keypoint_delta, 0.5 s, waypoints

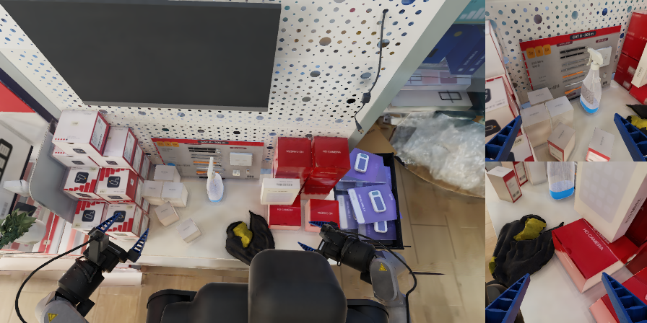R 227 1046 184, -69 58 44, 54 0 84, 80. L -336 880 183, 45 26 85, 88 -1 -47, 101. Camera 1200, 0 91 41, 100 0 0

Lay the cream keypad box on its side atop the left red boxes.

R494498493501504492504504501 L605520639548460395617490473
